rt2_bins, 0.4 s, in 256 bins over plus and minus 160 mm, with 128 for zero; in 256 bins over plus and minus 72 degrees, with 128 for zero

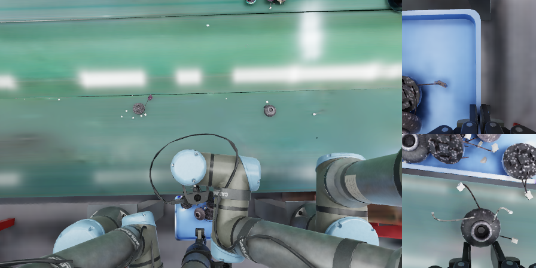R 183 49 16, 0 -1 -100, -15 99 -1, 25. L -40 30 -23, 16 -10 -98, -99 0 -17, 6. Camera 143 16 862, 19 1 -98, -2 -100 -2

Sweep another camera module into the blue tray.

0 89 123 128 128 128 115 184 128 128 128 128 128 128 255
